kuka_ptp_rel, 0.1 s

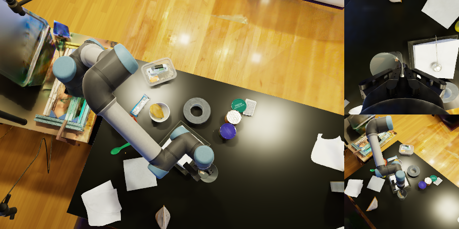R joints -211 -45 68 -120 -90 94, 745 -292 171, 9 -6 -99, -81 57 -11, 5. Camera 616 -389 1405, -5 25 -97, 97 22 0

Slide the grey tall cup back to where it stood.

PTP_REL {A1 -0.07, A2 0.08, A3 -0.12, A4 0.05, A5 0.01, A6 -0.07}
GRIP(0.1)
